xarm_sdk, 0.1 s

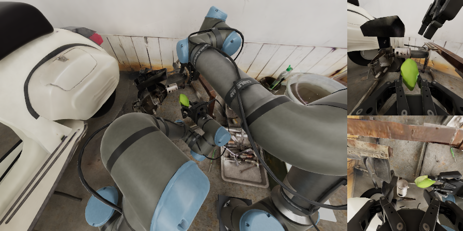R 632 26 462, -14 35 -93, -83 -55 -8, 87. L 528 8 358, 78 55 -30, 59 -81 4, 42. Camera 101 -3 953, 49 11 -86, 13 -99 -5
right.set_servo_cartesian([631.6, 26.1, 462.2, -175.0, 21.6, -54.8])
right.set_gripper_position(845)
left.set_servo_cartesian([528.0, 7.8, 358.4, 171.9, -72.2, 44.0])
left.set_gripper_position(405)

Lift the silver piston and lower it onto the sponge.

right.set_servo_cartesian([642.5, 58.6, 431.0, -179.8, 24.7, -60.8])
left.set_servo_cartesian([528.0, 7.7, 358.3, 171.8, -72.2, 44.1])
left.set_gripper_position(20)
